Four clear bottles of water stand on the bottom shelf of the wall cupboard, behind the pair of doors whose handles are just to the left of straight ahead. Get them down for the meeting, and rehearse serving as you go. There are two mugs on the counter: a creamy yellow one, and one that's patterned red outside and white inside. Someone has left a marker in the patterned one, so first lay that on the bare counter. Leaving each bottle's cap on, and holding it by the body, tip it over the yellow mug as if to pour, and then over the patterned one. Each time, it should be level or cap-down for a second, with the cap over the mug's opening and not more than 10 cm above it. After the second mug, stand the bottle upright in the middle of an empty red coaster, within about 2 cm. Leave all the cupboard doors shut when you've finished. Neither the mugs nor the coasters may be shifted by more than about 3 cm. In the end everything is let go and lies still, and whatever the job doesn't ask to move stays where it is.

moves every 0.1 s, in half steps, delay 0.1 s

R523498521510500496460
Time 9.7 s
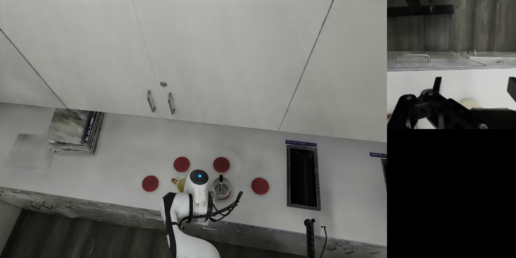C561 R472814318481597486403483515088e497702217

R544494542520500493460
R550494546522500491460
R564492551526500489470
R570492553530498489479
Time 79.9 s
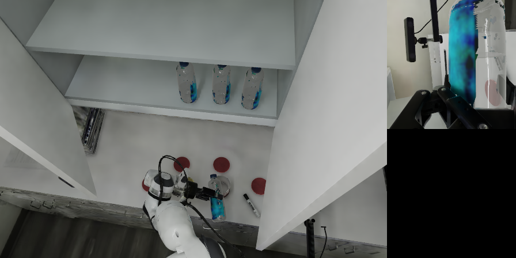C561 R511807331593528477473596509065e482718258

R524512503472504495490
R522512505474504495490
R520510503476504495490
R522510503474504495490
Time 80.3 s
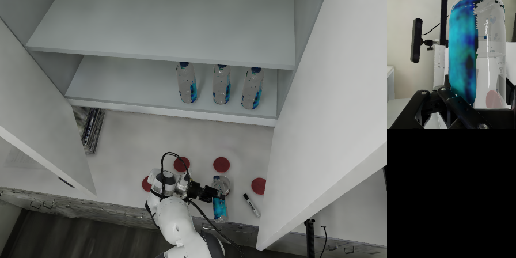C561 R514808330593521471477597497065e481722262

R524512503474506495490
R526512501474506495490
R520510503480504497490
R514510505486502499490
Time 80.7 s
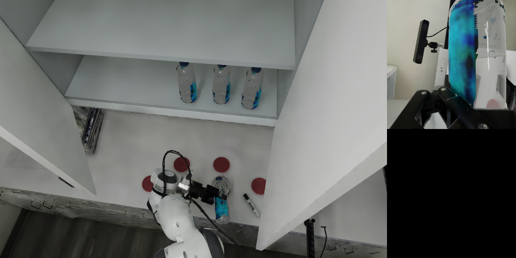C561 R516809329593515467480597488065e481724265

R510506508490502500490
R508504508492500500490
R508504508494500500490
R508504506494500500490
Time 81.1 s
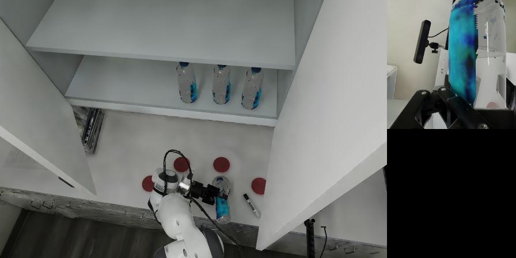C561 R517809329593514466480597485065e481725266

R506504504
R506504504
R502504502
hold
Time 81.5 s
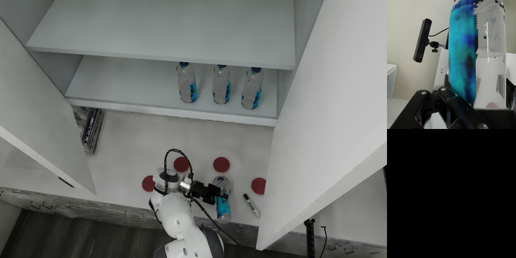C561 R518810330593513466480596483065e481726267

hold
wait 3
R512490505512504495490
R527484513524508491490
R543476522537514486490
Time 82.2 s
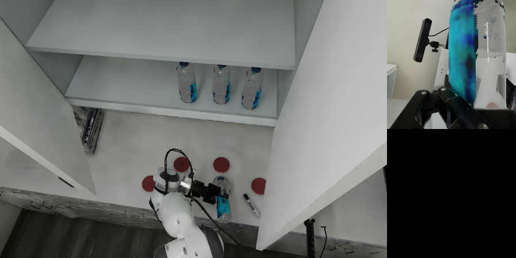C561 R518810330593513465481597484065e481727267

R555474526545518484490
R559474529551520482490
R559478531553520480490
R555482532553520480490
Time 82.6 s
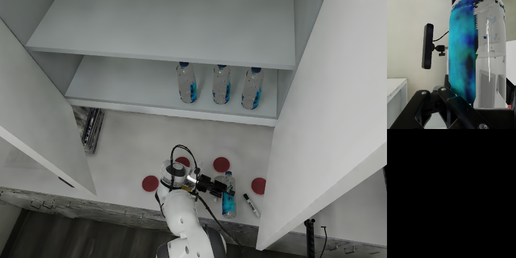C561 R526805334591513461487599505065e483727268

R552486534553520480490
R548490536555520478490
R548494536555520478490
R546496538555520478490
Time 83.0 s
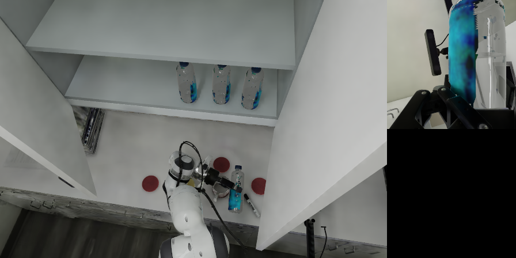C561 R535801338588515455499595530065e485728270

R546500538553520480490
R546504538553520480490
R546506538555522480490
R544514536555522480490
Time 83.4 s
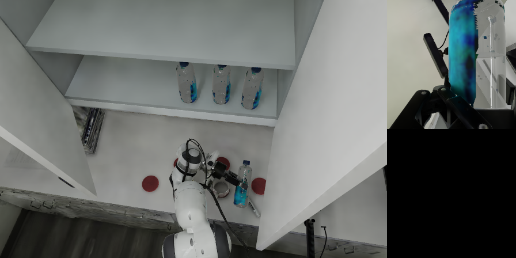C561 R542798343586516451514585552065e487731273

R544520536555522482490
R542530534555522482490
R542538534555522482490
R544544534555524482490
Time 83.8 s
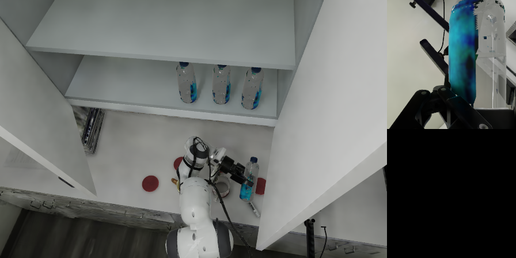C561 R549797347583518447529567568065e489736276

R544548534555524482490
R546550534555524480490
R546552534555524480490
R544556534553524480490
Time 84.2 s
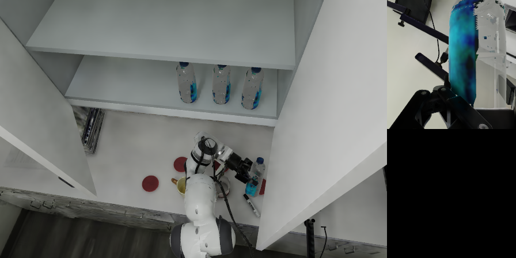C561 R556800350579522443543545578065e491741281

R544558534553524480490
R541564532555524480490
R541570532555524480490
R533578529545522484490
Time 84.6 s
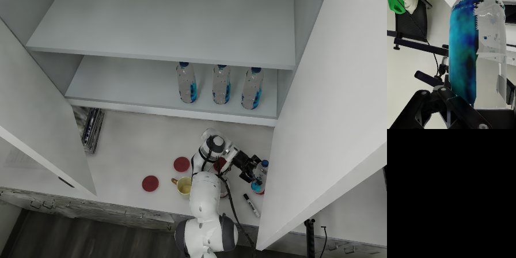C561 R563806353576526440556521580065e494748285

R523580523536518490490
R515576521528514493490
R509568520522510495490
R505552518518506497490
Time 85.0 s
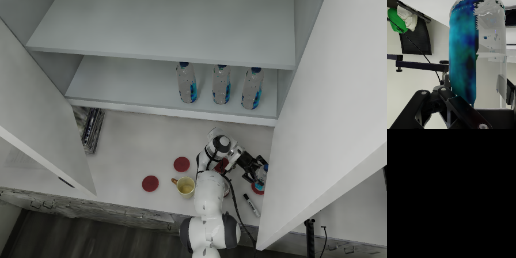C561 R567815354572530438564506577065e497756288

R503546514514504499490
R501540512512504501490
R500540510512504503490
R502540508510504504490
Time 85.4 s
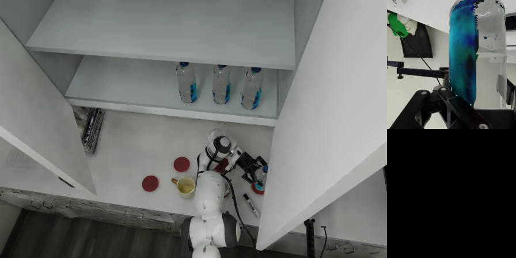C561 R567819355572530438565503576065e497760289

R502540506510504504490
R502540506510504502490
R502536506510502502490
R502530508510502502490
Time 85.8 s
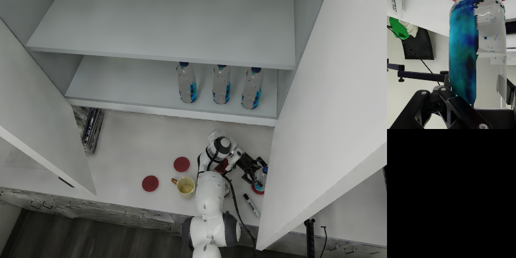C561 R567822355571530437565502576065e497762290

R502526508510502504490
R502522508510502504490
R502520506510502504490
R502520506510502504490
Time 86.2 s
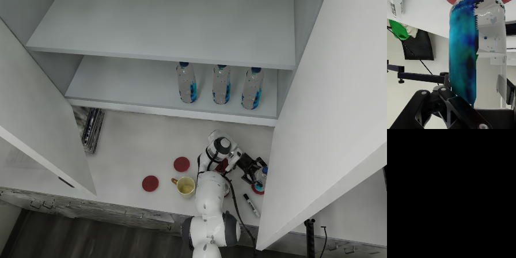C561 R567823356572531437565502576065e497762290

R502518504508502502490
R502512502
R500506500
hold
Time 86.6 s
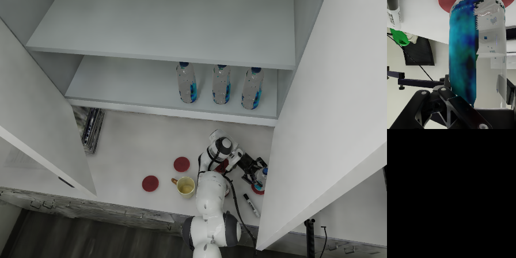C561 R568825356571534438566500575065e498762290

hold
hold
hold
R498498500498500500523
R498498500498500500523
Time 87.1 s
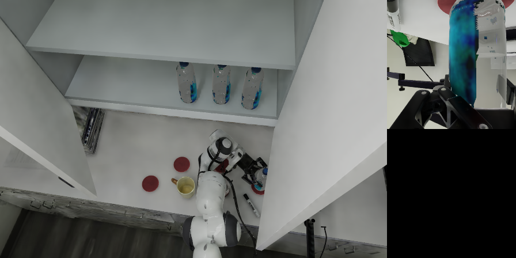C561 R568826356571534438566499575065e498762290

R498498500498500500523
R498500500498500500516
R498502498498500500508
R498502498
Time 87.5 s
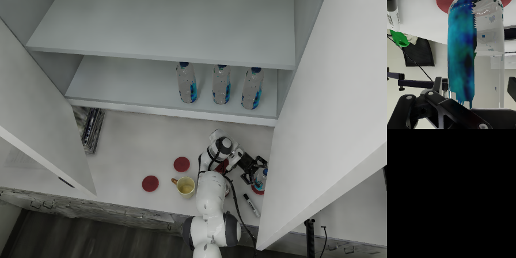C561 R568825357571534438566499575088e498763290

hold
hold
hold
hold
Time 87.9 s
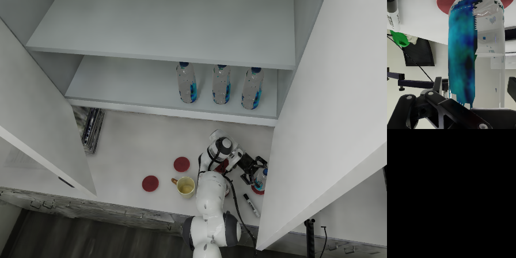C561 R568826356571534438566499575088e498763290

hold
hold
R479492519498492502500
R458486538498484500500
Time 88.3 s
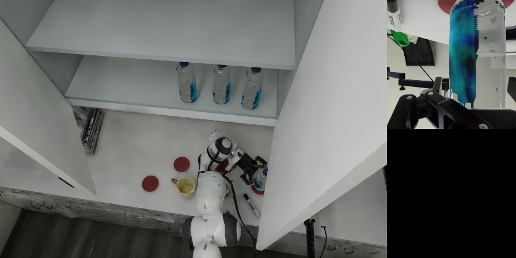C561 R567825356571534438566500575088e497763290

R426464555500476500500
R405442566500468500500
R395418565500464502500
R393400559500460506500
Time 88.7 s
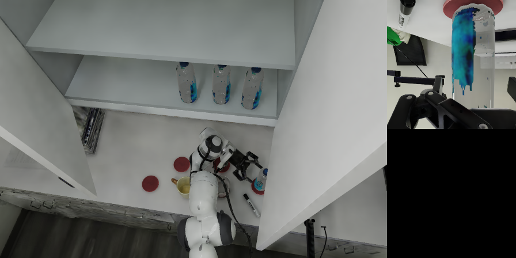C561 R556821364576535445558500581088e492762289

R398386545500458510500
R403380530499456514500
R409378516497452516500
R410378506497450516500
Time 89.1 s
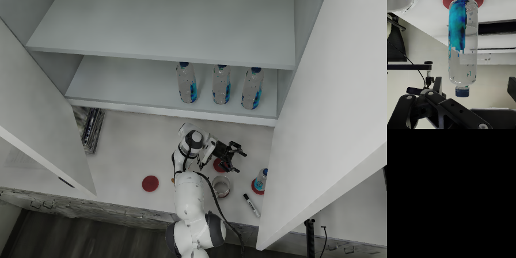C561 R539805373584537461542502591088e483752285

R410378498497448514500
R410378494497446514500
R412378492496444510500
R416376492496444508500
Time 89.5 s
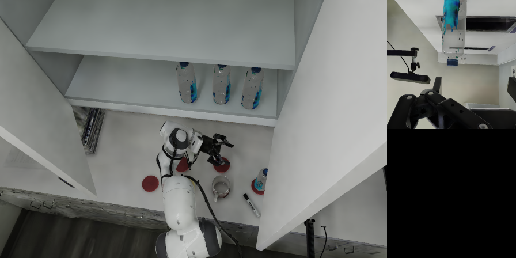C561 R524786376588543479520505598088e479736274

R418376492498442506500
R420376494500442504500
R420374494500442502500
R418372492502444502500
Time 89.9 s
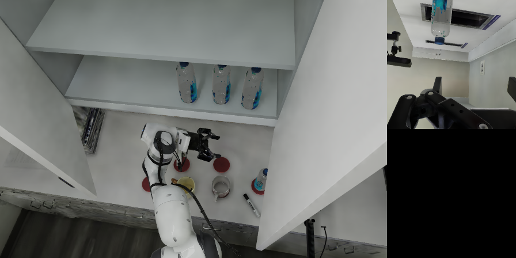C561 R511766378589546501496506600088e479723262

R418372494502444500500
R416370494504444498500
R418370498504444496500
R418370502506444494500
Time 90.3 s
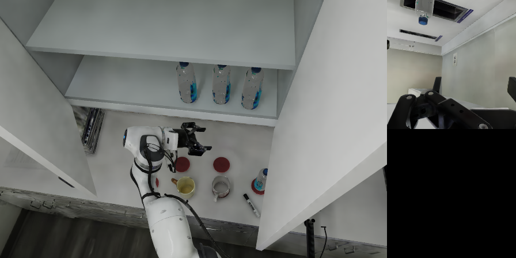C561 R499746378585547523472505596088e481714250

R418370508506444494500
R421368514508446492500
R423366521510446492500
R423364529510446492500
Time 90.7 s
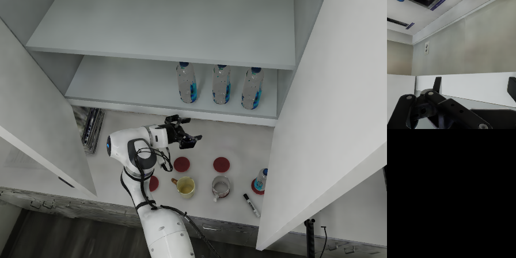C561 R487726381578545544449503586088e483709242

R426360537512446491500
R426356541512446491500
R428352541514444491500
R428350541516444491500
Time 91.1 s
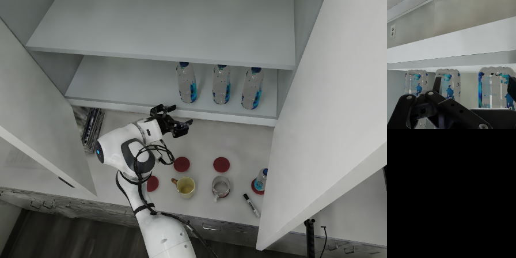C561 R477705386565540565429501570088e485707238

R449396528512458493500
R469442515506474496500
R478480507502486498500
R480498505500490500500
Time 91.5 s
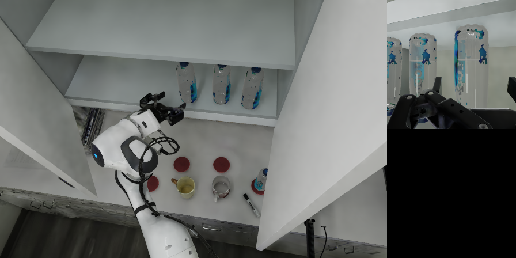C561 R471689390554534577418500557088e486707237

R482502505500492502500
R482500505500492502500
R488502503500494502500
R492502500
